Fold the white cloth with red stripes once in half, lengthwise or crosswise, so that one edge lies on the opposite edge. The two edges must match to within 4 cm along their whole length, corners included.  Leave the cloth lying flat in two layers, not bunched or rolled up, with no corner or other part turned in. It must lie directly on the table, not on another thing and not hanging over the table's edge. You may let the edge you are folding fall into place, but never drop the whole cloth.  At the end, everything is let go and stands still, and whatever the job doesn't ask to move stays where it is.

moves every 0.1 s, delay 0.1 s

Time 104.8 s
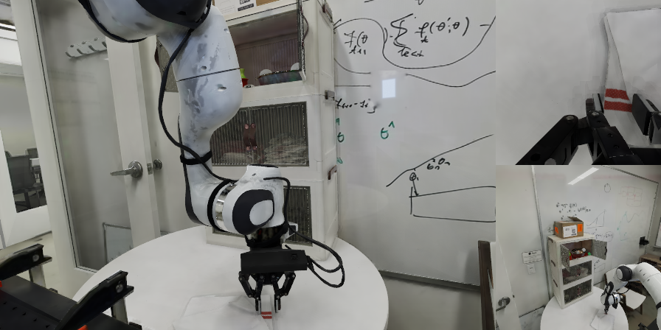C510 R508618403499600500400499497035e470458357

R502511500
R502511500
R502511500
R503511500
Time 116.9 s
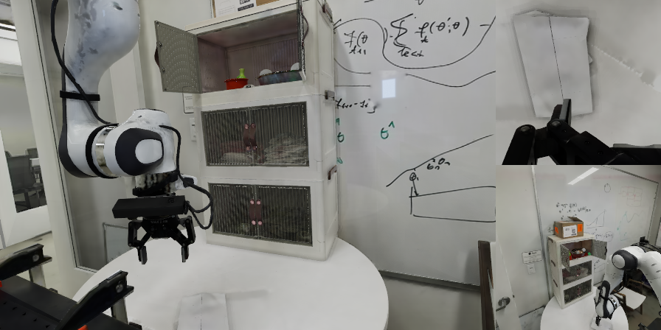C510 R450585401499600499400499497088e439419362

hold
hold
hold
hold
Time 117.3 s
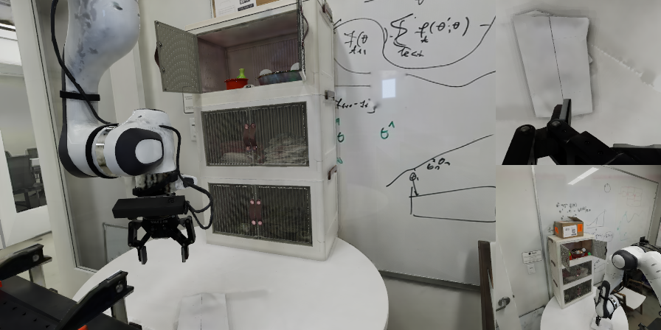C510 R450585401499600499400499497088e439419362

done
